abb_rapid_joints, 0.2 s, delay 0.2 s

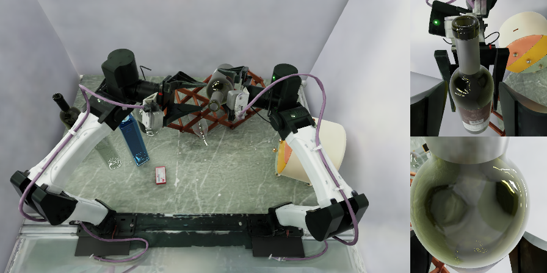R joints 19 72 77 -15 -52 -70, 319 -76 407, 32 94 -9, 46 -7 89, 74. L joints -33 80 90 -12 70 64, 225 -16 459, -23 -97 0, -45 11 -89, 61. Camera -191 -10 947, 52 -4 -85, 0 -100 4
T_ROB_R: MoveAbsJ [18.7,72.3,77.3,-14.5,-52.1,-70.2], vmax, fine, tool0;
T_ROB_R: g_MoveTo 74.5;
T_ROB_L: MoveAbsJ [-33.3,80.0,89.8,-12.1,70.4,64.3], vmax, fine, tool0;
T_ROB_L: g_MoveTo 60.5;

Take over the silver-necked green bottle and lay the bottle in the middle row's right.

T_ROB_R: MoveAbsJ [18.7,72.2,77.1,-14.5,-52.1,-70.2], vmax, fine, tool0;
T_ROB_R: g_MoveTo 33.2;
T_ROB_L: MoveAbsJ [-41.9,84.4,95.0,-12.8,61.0,62.8], vmax, fine, tool0;
T_ROB_L: g_MoveTo 60.0;
